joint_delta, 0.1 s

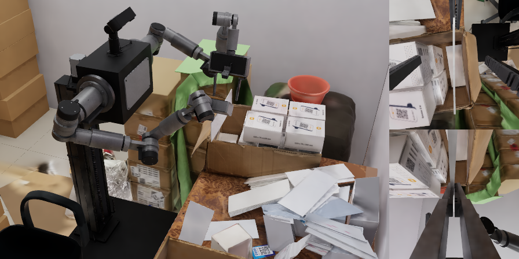R joints 158 -118 -80 -67 27 113 127, 413 78 316, 3 76 -65, -100 4 -1, 2. L joints -161 -100 120 -90 -61 133 18, 418 147 356, -1 -27 -96, -100 3 0, 92. Camera 872 -1473 1331, -28 78 -56, 94 34 0

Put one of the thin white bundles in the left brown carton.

R500500500500500500500498 L517500510488507493498460
